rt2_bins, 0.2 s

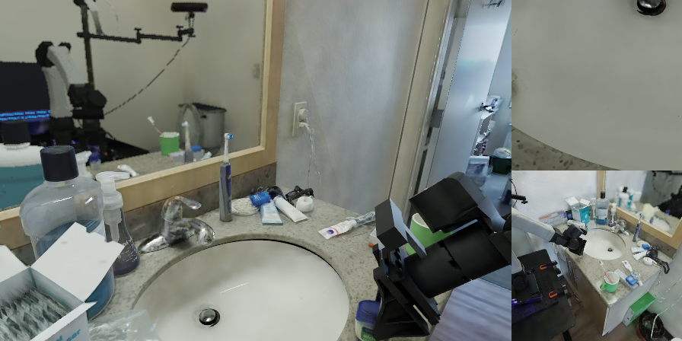R 368 43 30, 61 34 -72, 47 -88 -1, 32. Camera 244 434 396, 68 -65 -34, -68 -73 4

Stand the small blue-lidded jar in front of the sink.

0 128 129 128 128 128 128 183
